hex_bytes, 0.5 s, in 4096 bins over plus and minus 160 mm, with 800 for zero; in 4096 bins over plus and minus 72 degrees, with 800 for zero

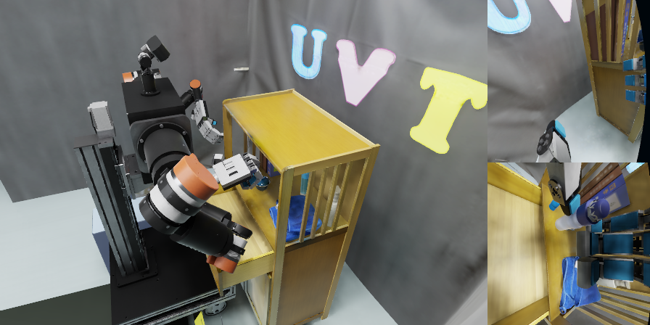R 3 722 964, 22 89 41, -97 13 22, 0, tips -97 -67 135, -94 -103 130, -48 -82 80, -24 -98 77. L -160 819 1589, 86 38 35, 37 0 -93, 144, tips -105 36 147, -157 205 127, -127 221 126, -94 234 127. Camera 1076, 0 56 83, 100 0 0

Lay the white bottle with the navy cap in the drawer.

ABD86DB758ACA8E7FBFFF80080080080080080080080080080080080080080080080080080000E800800800800800800800800800800800800
